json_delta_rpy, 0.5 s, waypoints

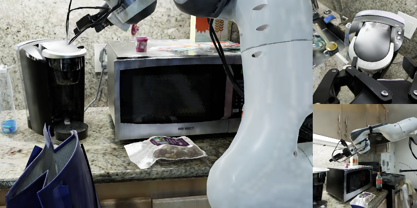R 825 163 366, 71 49 -51, 57 -82 0, 80. Camera -431 351 536, 90 -30 -31, -31 -95 1

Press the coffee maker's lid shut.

{"arm": {"position": {"x": -27.2, "y": -9.6, "z": 2.5}, "rotation": {"roll": -0.9, "pitch": 1.0, "yaw": 0.1}}}
